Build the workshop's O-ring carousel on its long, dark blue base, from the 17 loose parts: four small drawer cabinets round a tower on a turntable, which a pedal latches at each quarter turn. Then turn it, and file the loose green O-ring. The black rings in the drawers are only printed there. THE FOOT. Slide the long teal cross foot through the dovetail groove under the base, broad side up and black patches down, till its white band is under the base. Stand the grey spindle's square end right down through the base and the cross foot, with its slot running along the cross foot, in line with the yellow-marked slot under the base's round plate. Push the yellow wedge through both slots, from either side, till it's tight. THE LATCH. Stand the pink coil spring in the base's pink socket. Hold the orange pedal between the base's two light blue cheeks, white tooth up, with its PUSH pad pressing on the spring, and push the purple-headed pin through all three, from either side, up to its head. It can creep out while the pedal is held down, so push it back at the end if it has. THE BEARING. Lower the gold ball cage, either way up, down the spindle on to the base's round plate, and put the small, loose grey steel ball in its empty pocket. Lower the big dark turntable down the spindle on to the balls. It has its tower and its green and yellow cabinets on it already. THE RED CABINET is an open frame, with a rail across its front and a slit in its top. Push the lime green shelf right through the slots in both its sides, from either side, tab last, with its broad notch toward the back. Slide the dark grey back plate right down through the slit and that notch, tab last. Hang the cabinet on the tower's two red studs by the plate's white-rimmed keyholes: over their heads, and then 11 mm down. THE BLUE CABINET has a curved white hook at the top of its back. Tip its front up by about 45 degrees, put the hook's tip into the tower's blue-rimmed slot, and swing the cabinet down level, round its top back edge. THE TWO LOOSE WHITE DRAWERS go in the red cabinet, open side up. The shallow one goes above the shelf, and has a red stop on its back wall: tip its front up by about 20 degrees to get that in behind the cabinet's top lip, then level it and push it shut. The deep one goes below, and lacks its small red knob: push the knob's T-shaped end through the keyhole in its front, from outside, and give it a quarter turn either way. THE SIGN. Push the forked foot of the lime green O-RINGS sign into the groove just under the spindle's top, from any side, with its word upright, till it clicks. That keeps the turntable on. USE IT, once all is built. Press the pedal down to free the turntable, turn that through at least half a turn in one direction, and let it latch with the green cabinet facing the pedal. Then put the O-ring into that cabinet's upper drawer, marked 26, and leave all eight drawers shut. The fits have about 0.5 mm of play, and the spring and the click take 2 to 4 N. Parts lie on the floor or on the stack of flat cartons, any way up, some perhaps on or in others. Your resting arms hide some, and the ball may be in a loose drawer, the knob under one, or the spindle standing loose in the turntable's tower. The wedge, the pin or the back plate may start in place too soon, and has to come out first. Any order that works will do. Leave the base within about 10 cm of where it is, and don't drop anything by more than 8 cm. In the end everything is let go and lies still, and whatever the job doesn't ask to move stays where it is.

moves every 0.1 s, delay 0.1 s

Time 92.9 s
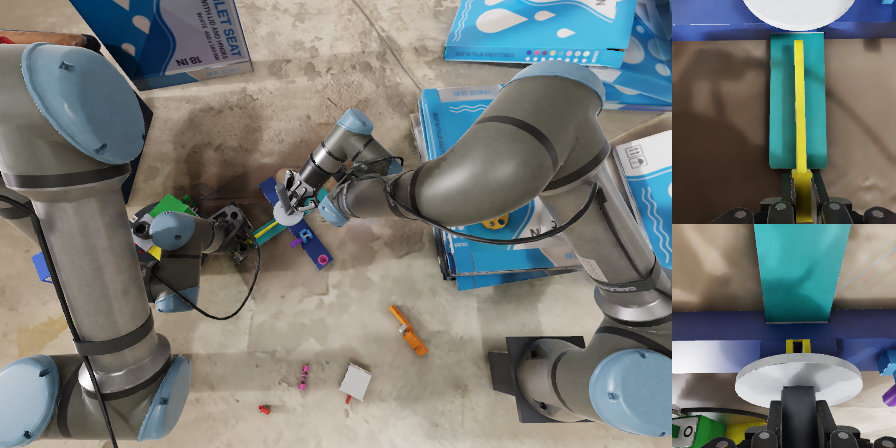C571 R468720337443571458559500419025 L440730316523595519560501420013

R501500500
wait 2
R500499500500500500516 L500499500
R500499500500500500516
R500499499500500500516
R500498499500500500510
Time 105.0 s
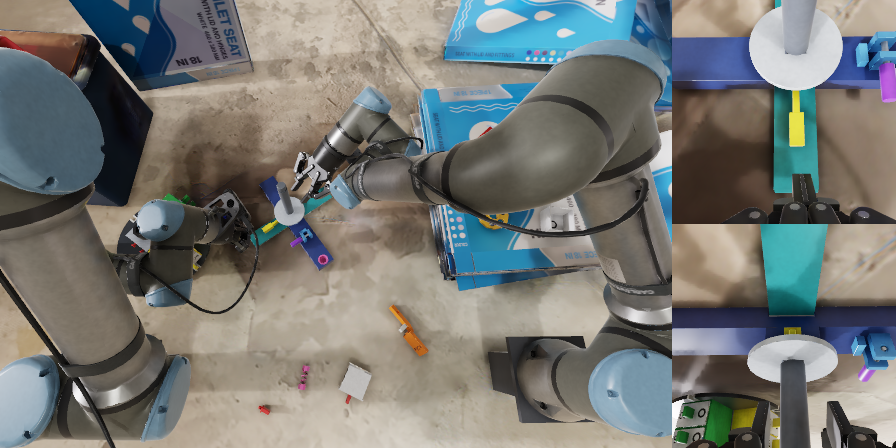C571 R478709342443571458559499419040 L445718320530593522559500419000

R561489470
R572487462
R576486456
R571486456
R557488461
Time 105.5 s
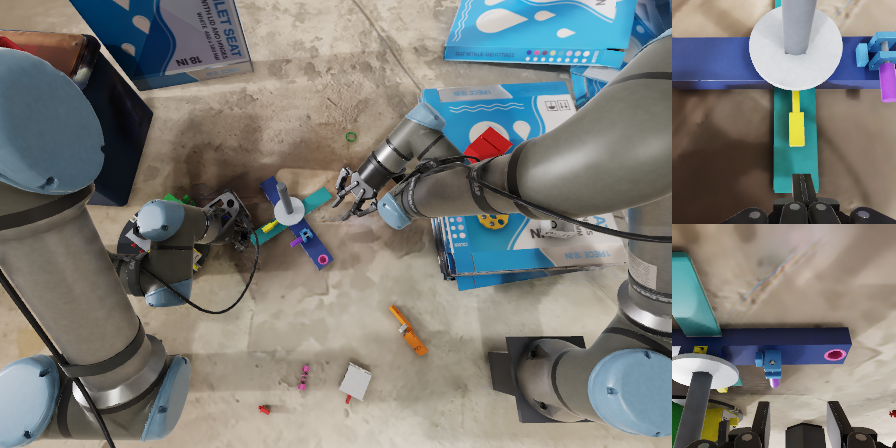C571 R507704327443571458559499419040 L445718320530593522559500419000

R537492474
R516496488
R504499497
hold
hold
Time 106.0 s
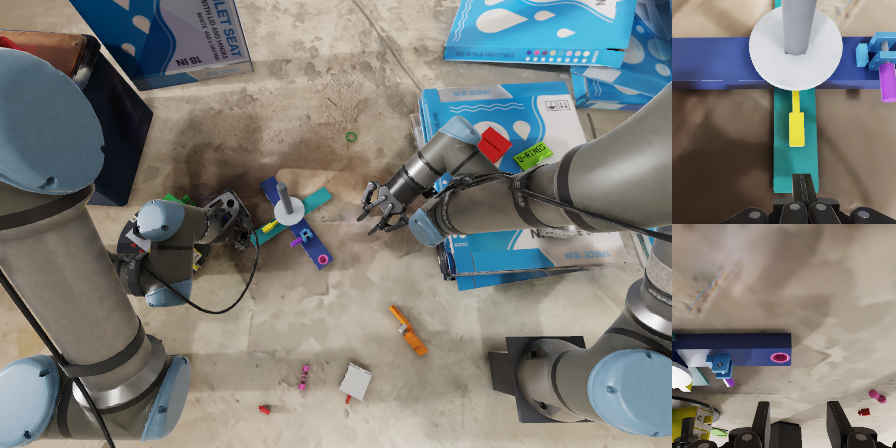C571 R520702319443571458559500419040 L445718320530593522559500419000

hold
R498502498500499499500
R493507493499498496500
R485515484499496491500
R478523475499494486500
R473529465500492482500
R470533458501491478500
R469536450504489475500
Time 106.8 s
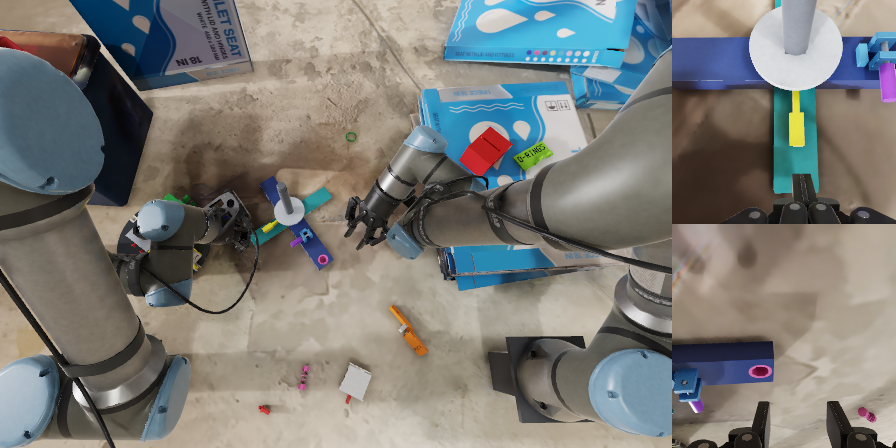C571 R510711306465581453565485426040 L445718320530593522559500419000

R470537445507488473500
R472535440511486473500
R475532437514485473500
R477528435518483474500
R480523434522483475500
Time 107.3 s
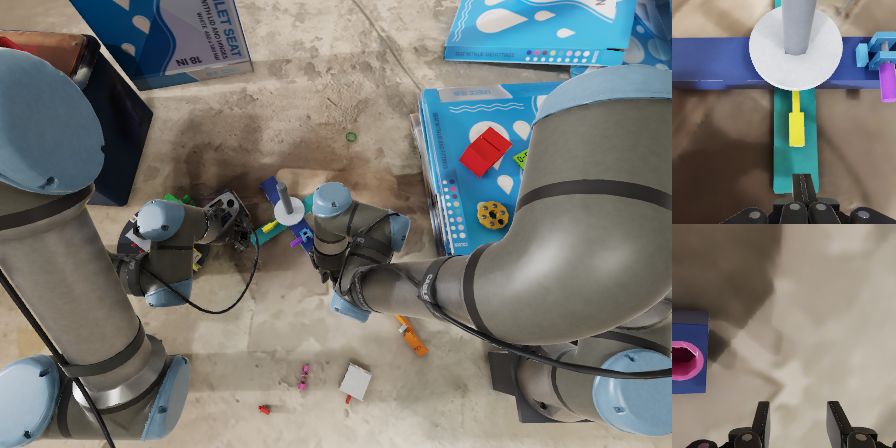C571 R498726279512594467571469437040 L445718320530593522559500419000

R481517435526482479500
R482510436528481483500
R482504436529479487500
R481499436529479491500
R481494437529479495500
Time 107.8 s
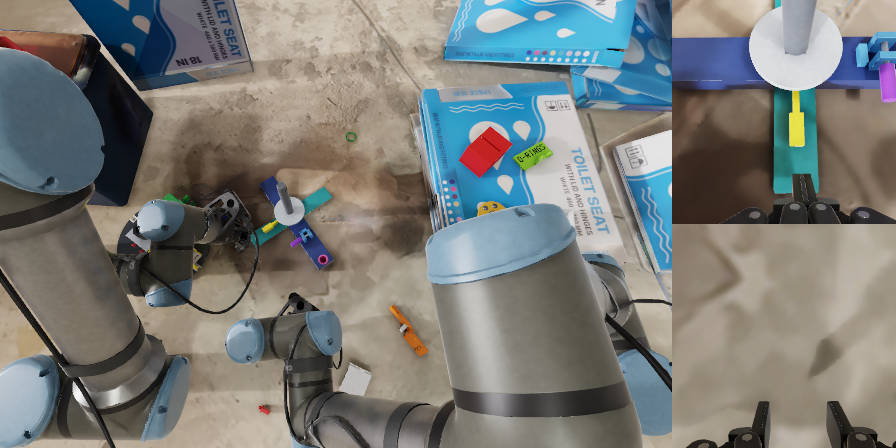C571 R489730249539590518582475448040 L445718320530593522559500419000

R482490438527479499500
R483487440525479502500
R485487443521481503500
R487487448518483504500
R490489456514486504500
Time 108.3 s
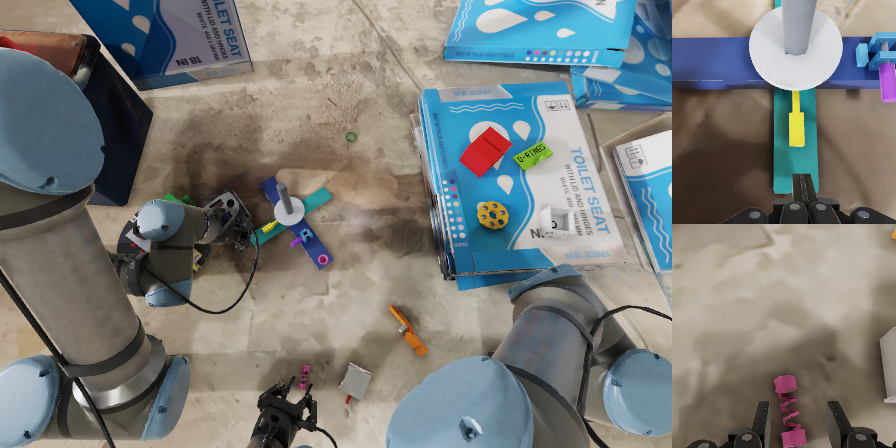C571 R482725225526578557594492468040 L445718320530593522559500419000

R493491467510489504500
R496495480506494503500
R498498491503497502500
R499501498
R500501500
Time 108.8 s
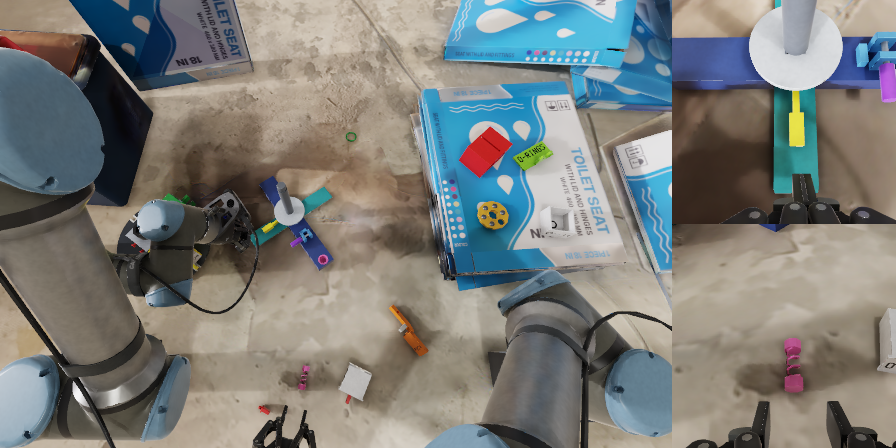C571 R480722213514571569598500479040 L445718320530593522559500419000

hold
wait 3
R501505504
R502509508
R502512511
R502511511
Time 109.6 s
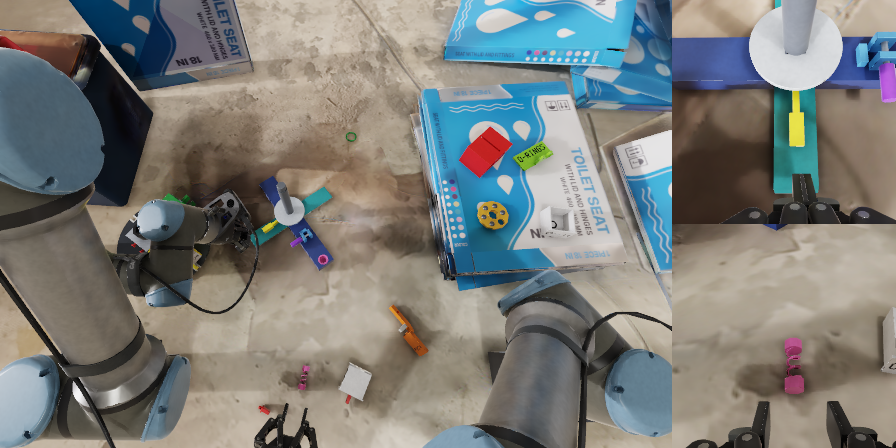C571 R480724215514571569598501480040 L445718320530593522559500419000

R501507508
R501507507
R501507507500501499500
R501508508
R501507507
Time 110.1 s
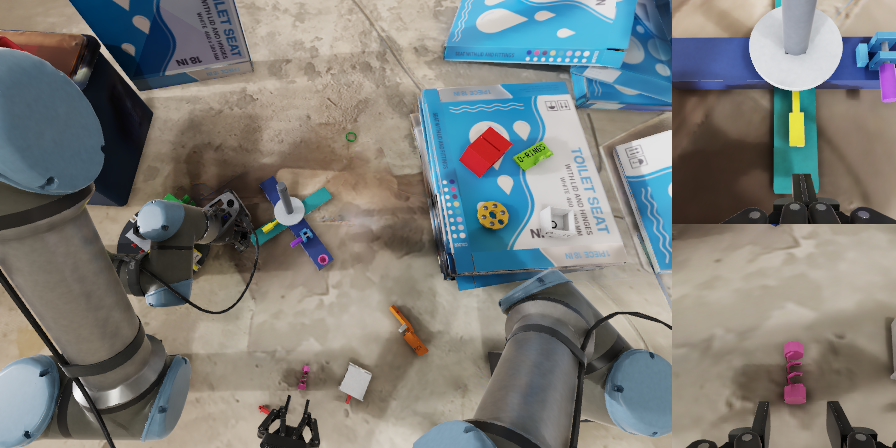C571 R481728219515570569598500479040 L445718320530593522559500419000

R501507506
R501506507
R501505506
R501505506
R501505505
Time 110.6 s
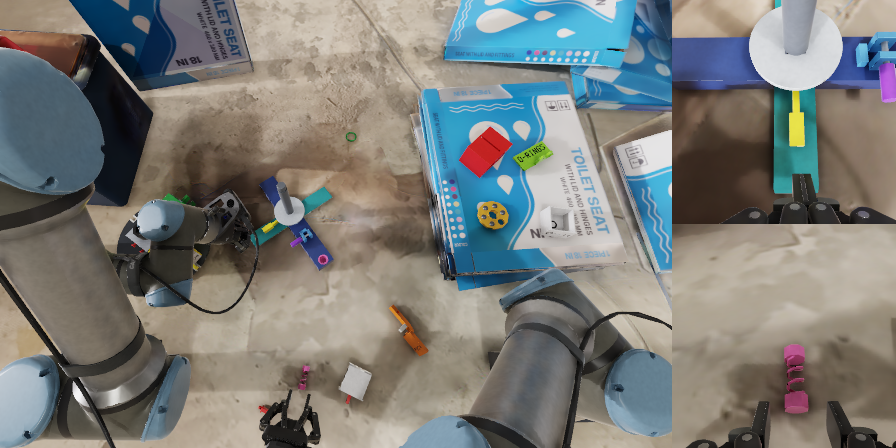C571 R481730221515571569598500479040 L445718320530593522559500419000

R501504505
R501504504
R500504504
R500503504
R500502504
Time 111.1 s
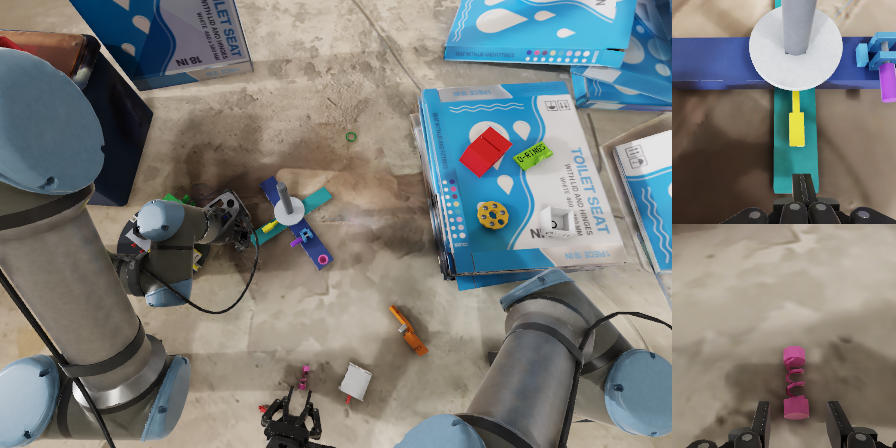C571 R482732222515571569598500479040 L445718320530593522559500419000

R500502503
R500502503
R500502503
R500502503
R500502503
